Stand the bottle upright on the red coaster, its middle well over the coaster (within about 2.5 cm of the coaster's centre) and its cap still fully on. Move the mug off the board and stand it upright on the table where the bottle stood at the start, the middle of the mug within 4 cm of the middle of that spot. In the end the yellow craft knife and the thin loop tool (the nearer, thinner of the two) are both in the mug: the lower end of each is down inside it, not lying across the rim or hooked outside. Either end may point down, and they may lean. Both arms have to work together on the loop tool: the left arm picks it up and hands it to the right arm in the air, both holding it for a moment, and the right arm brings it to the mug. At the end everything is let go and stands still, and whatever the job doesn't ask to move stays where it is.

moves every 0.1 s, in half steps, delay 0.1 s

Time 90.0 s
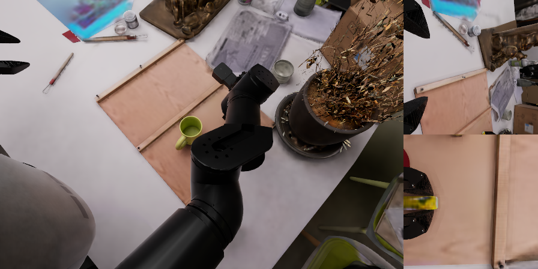C570 R529698340487598514569499572023e507590263 L372639365568560542551502414092e334620258

R496504498500500503488
R498504497
R498504497
R498480497502502499490
R496456498503504500490
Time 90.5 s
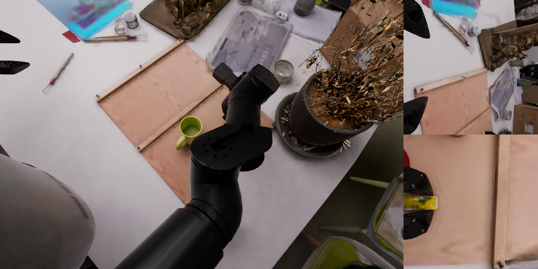C570 R529698339487598514570500572023e508590262 L372639365568560542551502414092e334620258

R499440506515508504490
R500438514527516503490
R501444504529522507490
R493444507530520508490e556500412
R493446505529520507490e543508414
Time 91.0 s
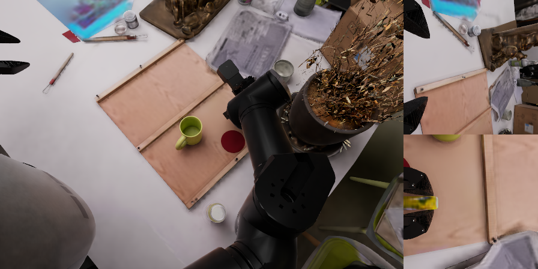C570 R530684339488593534580489558023e526583244 L372639365568560542551502414092e334620258

R491448504529522507490
R488450504529522507490
R486454500529522507490
R475462493529522507490
R467464491529522507490
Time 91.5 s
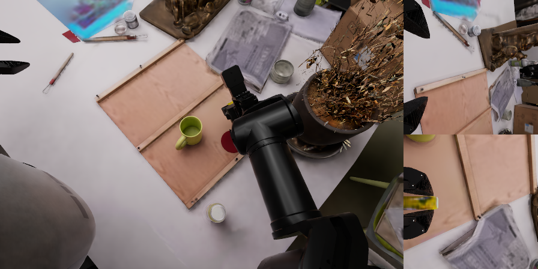C570 R528674340493582557590481538023e533586226 L372639365568560542551502414092e334620258

R461470486529522507490
R461470486528522505490
R460474484526520506490
R459470487529520507490
R461474483529522507490
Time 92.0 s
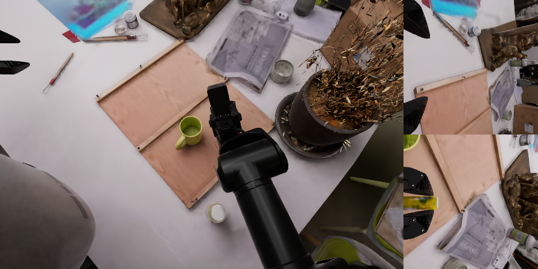C570 R519666337504563577597478513023e532592210 L372639365568560542551502414092e334620258

R459476483526522506490
R459476483526522506490
R460472484527522508490
R461476483527522508490
R460476484528522505490
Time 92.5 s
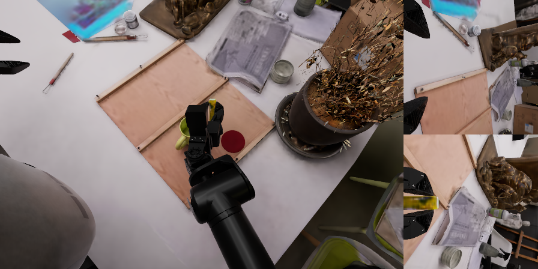C570 R510657333522539589597483484023e527601200 L372639365568560542551502414092e334620258

R454480483526520506490
R455480485527520508490
R460478484527522508490
R461482483525522507490
R469486487521516505490
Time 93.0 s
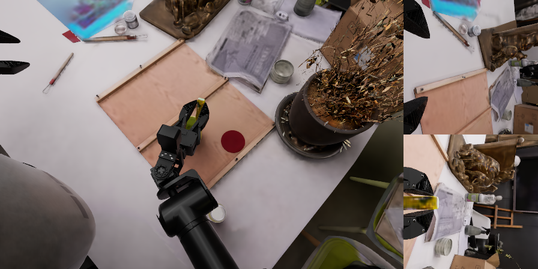C570 R500650329539518591592495461023e518612199 L372639365568560542551502414092e334620258

R476490490517514503490
R491496494508508501490
R494500499
R504498502
R504498502e494504495
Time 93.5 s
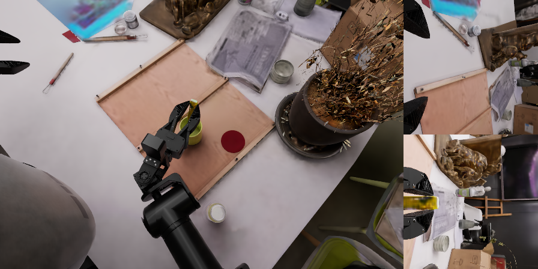C570 R496649328543512589590500456023e512617200 L372639365568560542551502414092e334620258

R504498502
hold
R501496502
hold
hold
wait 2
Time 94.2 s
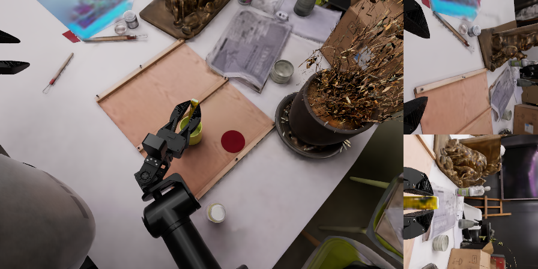C570 R497648328544512589590500456023e512617199 L372639365568560542551502414092e334620258

hold
R499512498
R498524497
R499534496
R497534495
R498522497
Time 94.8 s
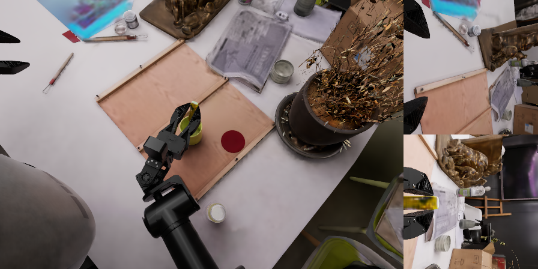C570 R497653328544511589590500456023e510619199 L372639365568560542551502414092e334620258

R499522496
R499526496
R498534494
R497534495
R499530496
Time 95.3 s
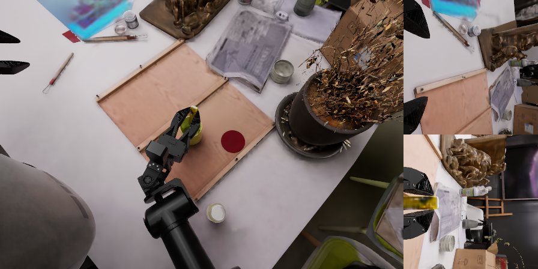C570 R496658327543511589590500456023e508620199 L372639365568560542551502414092e334620258

R498532494
R498532494
R497534495
R498532494
R498530494
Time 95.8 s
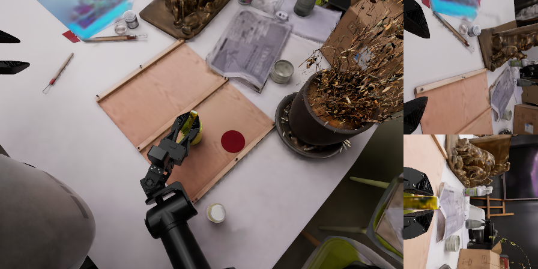C570 R496665326543511589590500456023e504623200 L372639365568560542551502414092e334620258

R498532494
R498532497
R498534494
R499522496
R498510497497500500514
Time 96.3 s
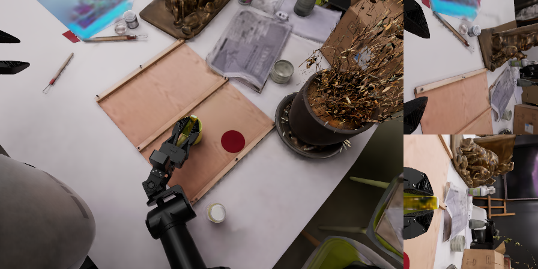C570 R496672325544511589590500456023e501625201 L372639365568560542551502414092e334620258

R499504498498500501514
R500504497500500500511
R502504499500500500505
R500504497
R500504497
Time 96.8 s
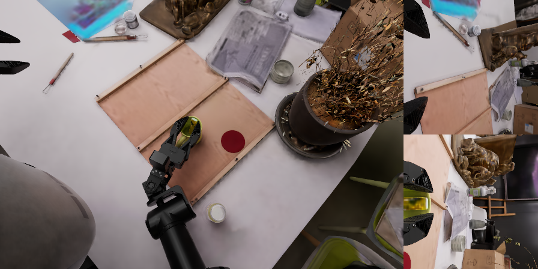C570 R496672325543511589590500456035e501625201 L372639365568560542551502414092e334620258

hold
R500492500
R500480500
R496456491
R493438483
R482436474503500500540
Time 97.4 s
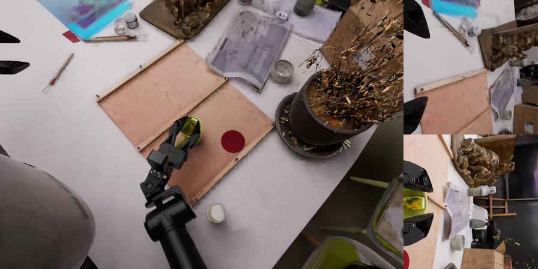C570 R495668324544513589590499456035e504623199 L372639365568560542551502414092e334620258

R474442469503500500540
R461434454503500500540
R453422443501500502529
R448414439501498502518
R468444464503498500509e502488467
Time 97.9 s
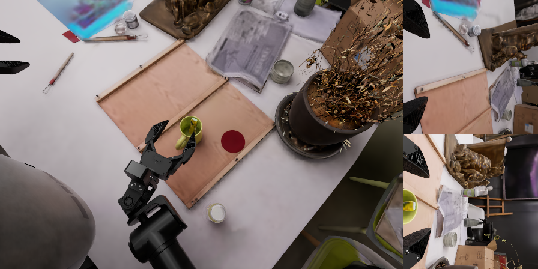C570 R487652312544512589590499456086e508618191 L372639365568560542551502414092e334620258

R490480490e494500485
R503496500
R502492503
R501494502
R501494502
R501494502
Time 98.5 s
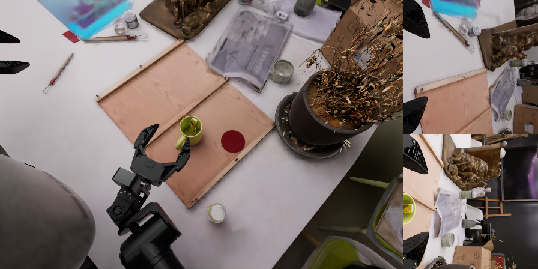C570 R484647309543512589590499456092e509616187 L372639365568560542551502414092e334620258

R501496502
hold
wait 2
R498498501e497502500
R492494506502500503500e491506497
R486490512503498508500e483510493
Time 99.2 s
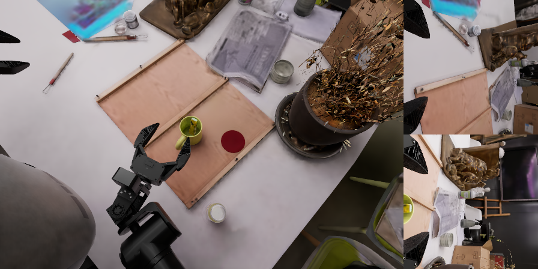C570 R484646310543511589590500456092e507617186 L372639365568560542551502414092e334620258

R483484517505496511500e476512487
R484480519506496513500e469514483
R483476521507494514500e460516477
R490472521509496516500e452516473
R500470517510498518500e446516467
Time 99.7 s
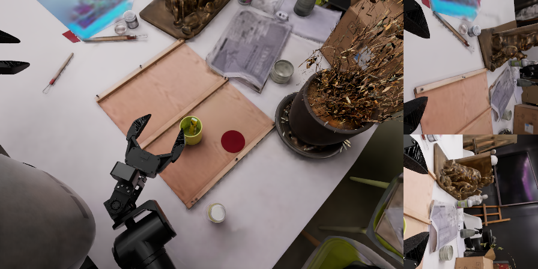C570 R479640316537510593592514462092e499620182 L372639365568560542551502414092e334620258

R509468513511498516500e439512462
R523472506510500515500e433508456
R538476495508502511500e427502451
R551482482507504510500e423494446
R560490468505506507500e420486444
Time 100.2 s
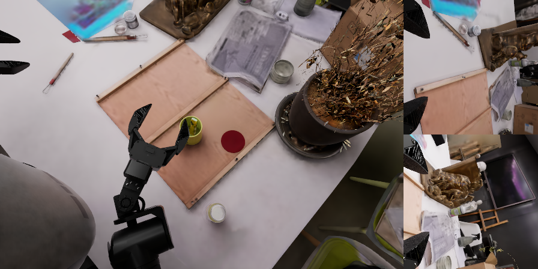C570 R484632317533505594590528467092e482622171 L372639365568560542551502414092e334620258

R568502455501506504500e417478441
R574512439498506501500e416468439
R577520422493506497500e416458439
R573528408489504495500e419448439
R568532394485504493500e421438443
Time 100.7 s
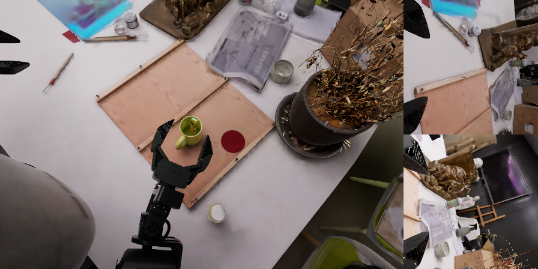C570 R498633304535505594590528465092e464615159 L372639365568560542551502414092e334620258

R559538386480502492500e426432447
R548540379477500492500e431426453
R539538373474498491500e437420459
R529536373472496491500e440418463
R519530377470494492500e448418471
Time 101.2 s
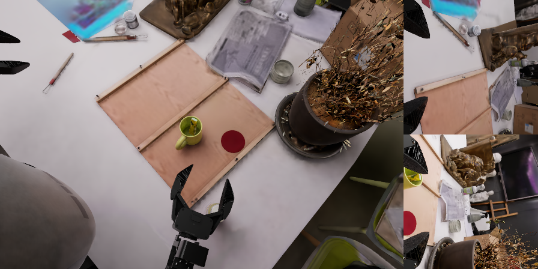C570 R510642273532521592593513465092e445596146 L372639365568560542551502414092e334620258

R508526382469492495500e454420476
R501520390471492496500e461424483
R498516402473492497500e468432488
R495512416477492499500e475442493
R496510432480492499500e482452495
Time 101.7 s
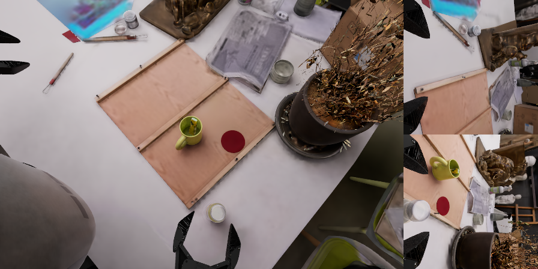C570 R510646249526539588595503470092e436580142 L372639365568560542551502414092e334620258

R496506449484494499500e488464496
R498502470492498499500e492478499
R499500488e496490501
hold
hold
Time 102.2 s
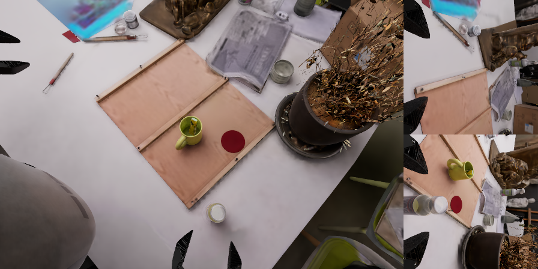C570 R509647241524547585596500474092e435573141 L372639365568560542551502414092e334620258

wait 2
R503512505
R507522510
R509526513e552506481
R508518511e561490475
R500522510
R502526510
